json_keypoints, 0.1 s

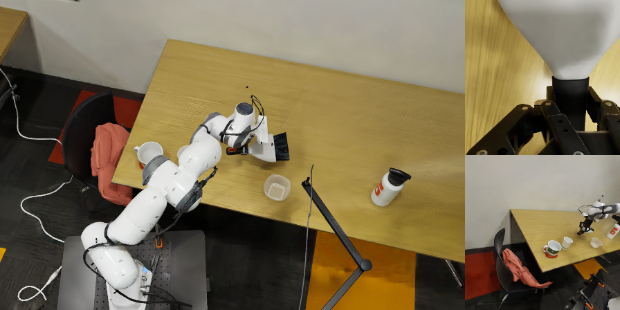R 530 -505 128, -1 -1 -100, -100 5 1, 36. Camera -403 -391 1928, 45 -3 -89, -7 -100 0
{"arm": {"points": [530.6, -502.8, 247.7, 557.9, -506.0, 127.5, 501.5, -503.1, 127.9]}}

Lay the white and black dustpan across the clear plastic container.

{"arm": {"points": [524.9, -497.7, 260.0, 534.7, -497.5, 140.0, 514.7, -496.5, 140.0]}}
